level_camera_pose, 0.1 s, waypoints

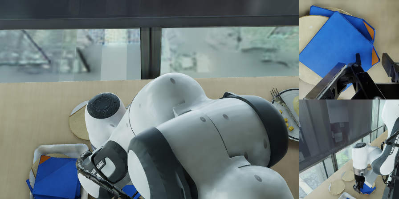R -94 1185 520, 0 100 0, -100 0 -1, 40. Camera 1211, 0 85 53, 100 0 0
R477796380500600500400500499040

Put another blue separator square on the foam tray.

R477796380500600499400500498040
